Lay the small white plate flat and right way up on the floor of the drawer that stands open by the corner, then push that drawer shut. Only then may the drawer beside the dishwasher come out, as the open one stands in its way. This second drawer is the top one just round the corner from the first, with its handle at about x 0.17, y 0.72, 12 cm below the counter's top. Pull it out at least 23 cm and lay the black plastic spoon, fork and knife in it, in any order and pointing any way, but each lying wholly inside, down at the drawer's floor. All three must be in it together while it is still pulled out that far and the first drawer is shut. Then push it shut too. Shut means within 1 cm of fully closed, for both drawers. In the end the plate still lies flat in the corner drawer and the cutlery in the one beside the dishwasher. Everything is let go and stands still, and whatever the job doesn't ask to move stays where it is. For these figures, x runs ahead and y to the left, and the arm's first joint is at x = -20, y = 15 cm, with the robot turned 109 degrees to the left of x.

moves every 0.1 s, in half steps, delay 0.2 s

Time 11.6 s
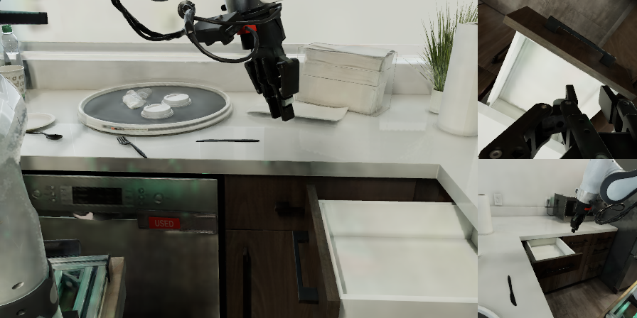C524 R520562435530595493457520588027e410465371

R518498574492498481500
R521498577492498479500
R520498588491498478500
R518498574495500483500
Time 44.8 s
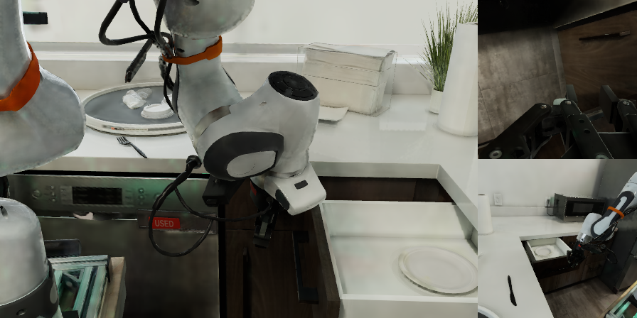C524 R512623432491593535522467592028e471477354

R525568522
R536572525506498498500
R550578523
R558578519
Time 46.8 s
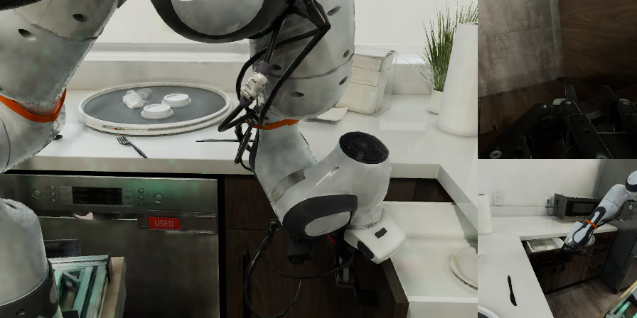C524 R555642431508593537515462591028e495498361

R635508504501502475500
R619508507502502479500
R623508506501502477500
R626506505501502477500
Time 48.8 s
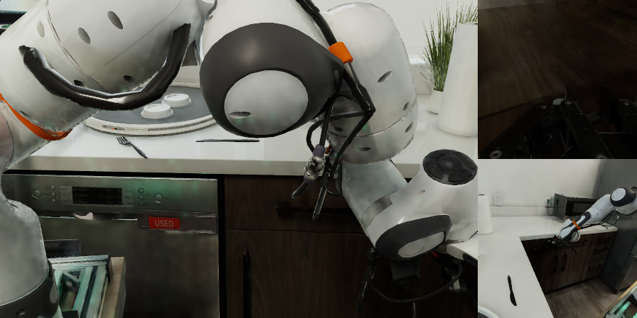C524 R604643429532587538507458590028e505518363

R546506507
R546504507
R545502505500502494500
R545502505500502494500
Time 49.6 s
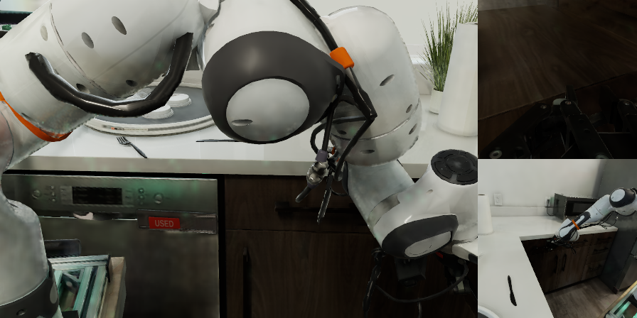C524 R604643429530588538507458591028e505519363

R545500505500504494500
R517498514500504494509
R490494522500504492509
R461490532500502494508
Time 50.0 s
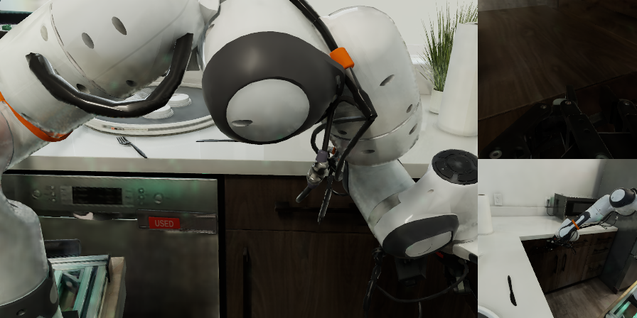C524 R604643429529588538507458591028e505519364

R436488538
R413488536499500502500
R425490522
R424486526501498510500
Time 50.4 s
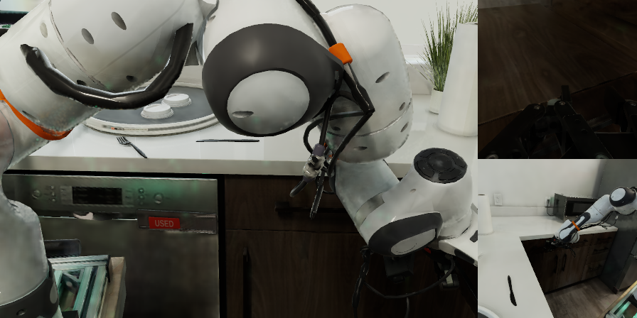C524 R598642435532586540504456590037e505517365

R427484534504494515500
R420480548508492519500
R437486535507494517500
R439486541509490522500
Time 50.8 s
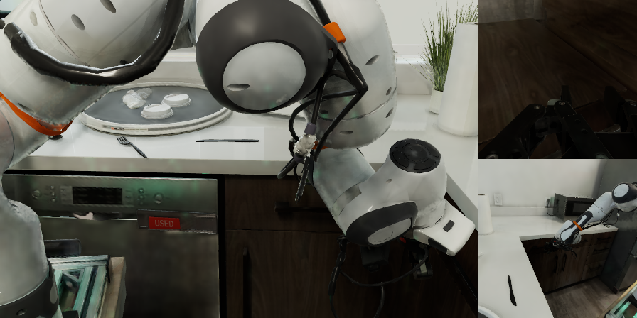C524 R588640441527586543503454589037e503513365

R439488549512486526500
R446488549512484528500
R447488559515482529500
R445490568517480530500
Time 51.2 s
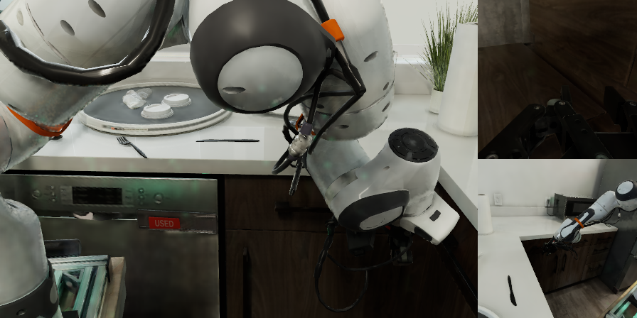C524 R580637447517586548503451587037e502511362

R455494567519482528500
R459494573521482527500
R458494577521482529500
R464496571521484527500
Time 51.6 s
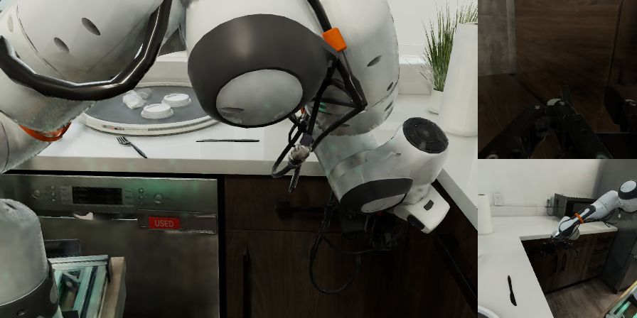C524 R570633457498584554500446584037e502513358

R464494575521484529500
R460492578522484531500
R465494573521484529500
R466502577521486527500
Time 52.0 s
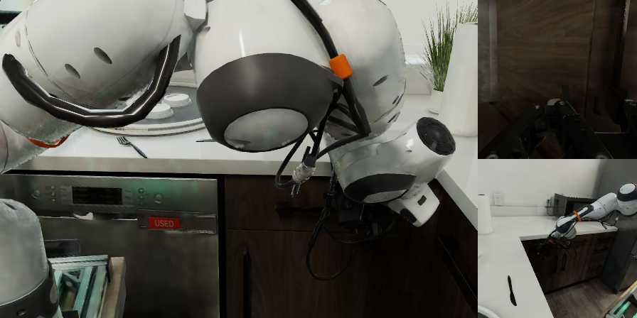C524 R562631467481578560500439579037e504518357

R465512581518486526500
R470518575515490523500
R475532572511494518500
R483540561508498512500
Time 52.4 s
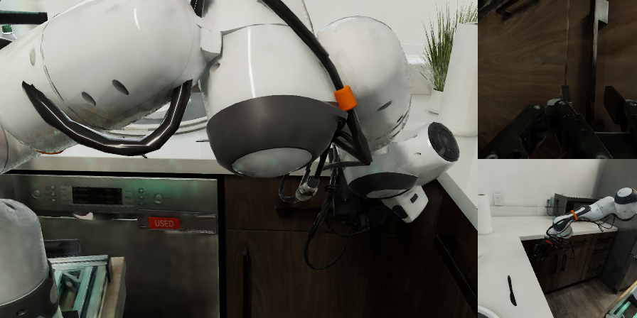C524 R555630476467570563501433574037e506524358

R486542552505498509500
R493538540504500507500
R499536534502500506500
R502534527
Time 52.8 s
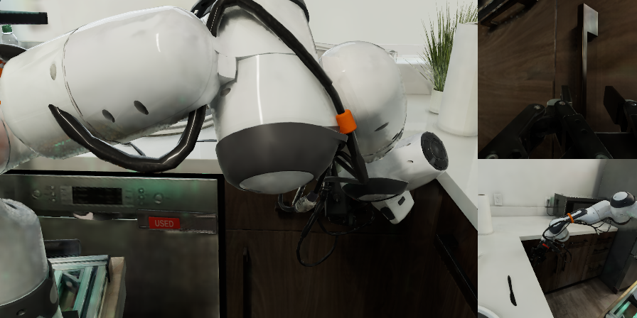C524 R550633484463567565502431572037e508529362

R503534524
R502536522
R502536522
R502538522
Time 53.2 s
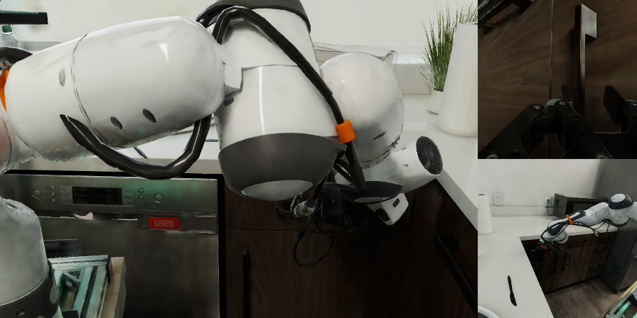C524 R549634486462566565502430572037e508532364

R504538522
R507536517
R508532514
R511528509
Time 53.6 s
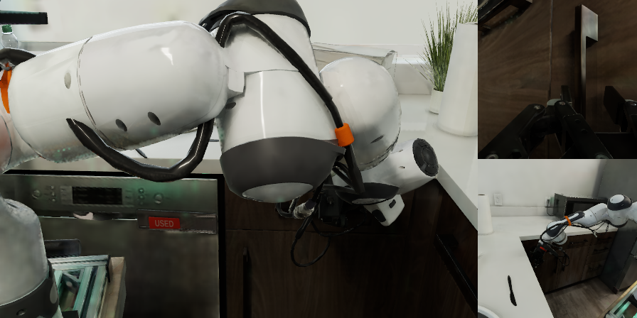C524 R548636488461566565502430572037e509533365

R511526509498504501484
R511526509498504501484
R510526507498504501486
R509524508498504501495
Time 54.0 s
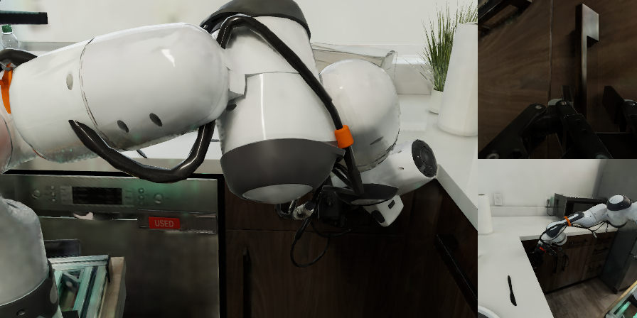C524 R548637488462566565503430572026e509534366

R506516507
R504508505
hold
hold
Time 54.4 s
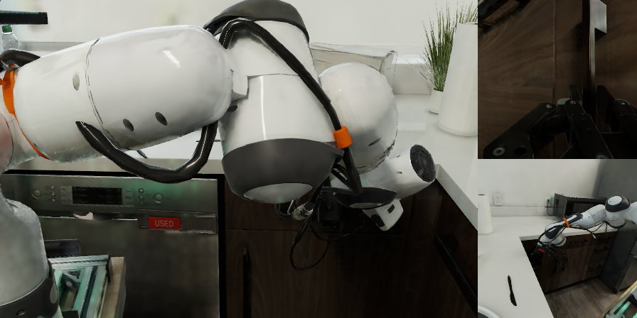C524 R549640489463566565504431572021e509535368

R499498496
R497498497
R497498497
R497498497
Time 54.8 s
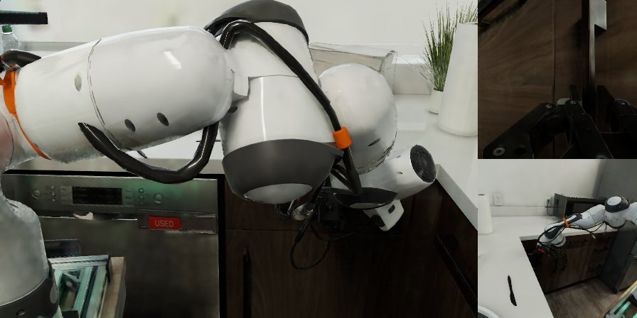C524 R550640490463566565504431572021e509535369

R497498497
R497498497500500500479
R497498497500500500479
R497498497500500500481
R497500497500498500486
R497500497500498500486
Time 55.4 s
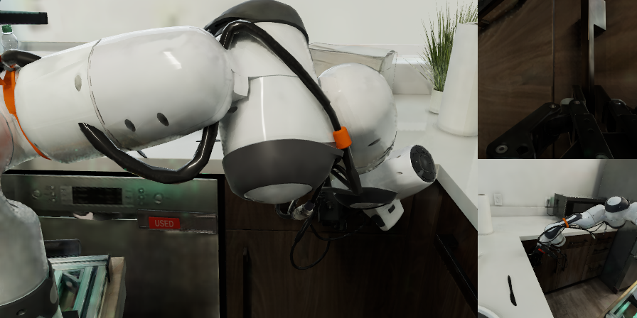C524 R550640490463566565504431572014e509535369

R497500497500498500486
R497500497
R497500497
R497500497
R497500497
R497500497
R497500497
R497498497
R497498497
R497500497
R497500497
R497498497
R497498497
R497500497
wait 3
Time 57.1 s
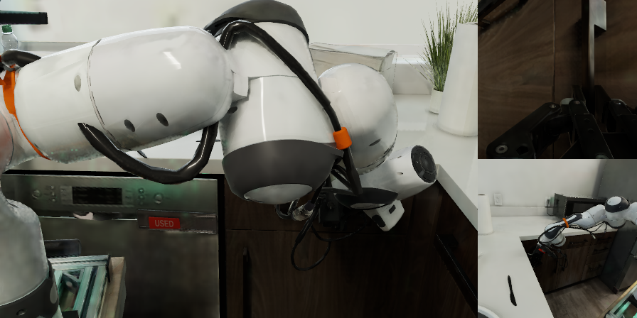C524 R550640489463566565503431572015e509535367

R496498485
R495498468
R493498442
R493498419
R492498402
R492498394
R493498404
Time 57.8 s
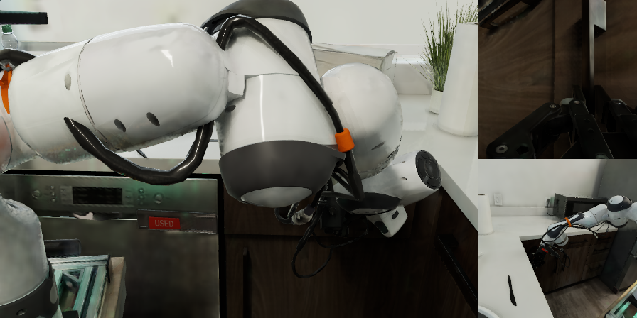C524 R549640481462566565503430572015e508533362

R493498406
R492498409
R492498409
R493498404
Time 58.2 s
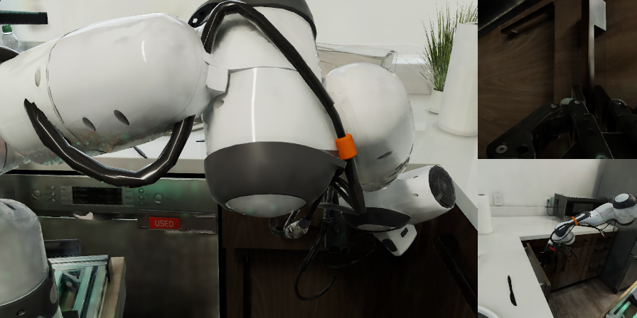C524 R548640466462565565503430572015e506529351

R492498400
R492498400
R492498400
R492498400
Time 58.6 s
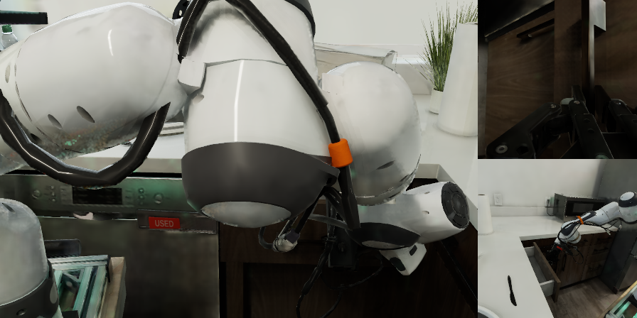C524 R548640452462565566503430571015e503526343

R492496402
R492496402
R491496405
R491496413
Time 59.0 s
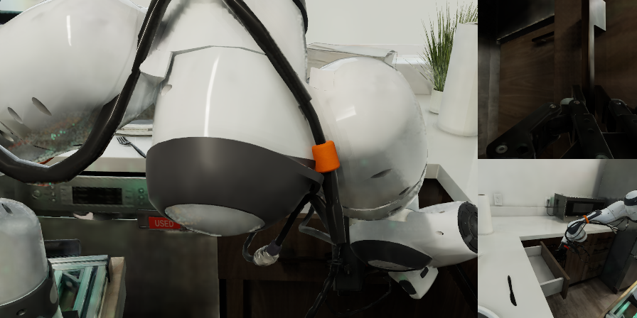C524 R547640437462565566503430571015e499523335

R493496425
R492496438
R494496452
R495496462
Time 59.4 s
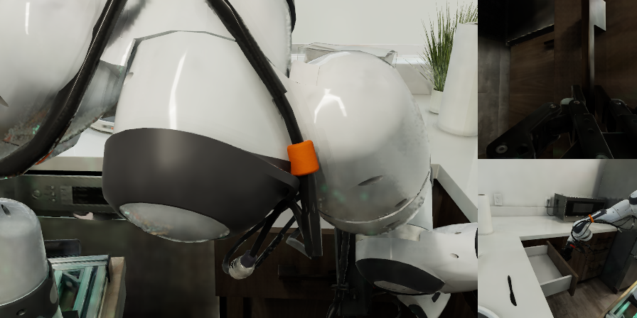C524 R546640424463565566503430571015e496520329

R495496474
R496496478
R494496481
R494496481
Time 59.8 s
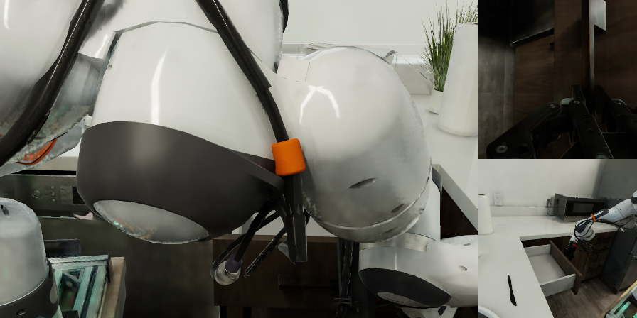C524 R546640419463565566504430571015e494519327

R496496478
R495496476
R496496478
R495496483
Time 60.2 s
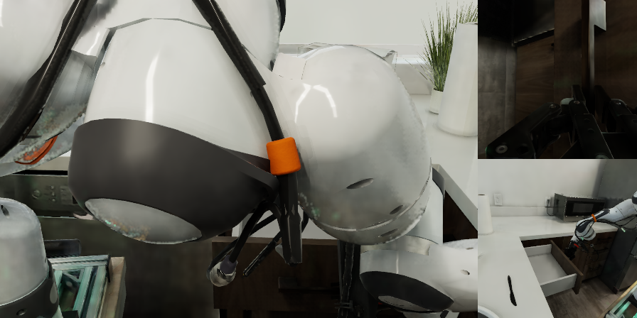C524 R546640417463565566504430571015e493519326

R495496489
R496496495
R495496497
R495496497
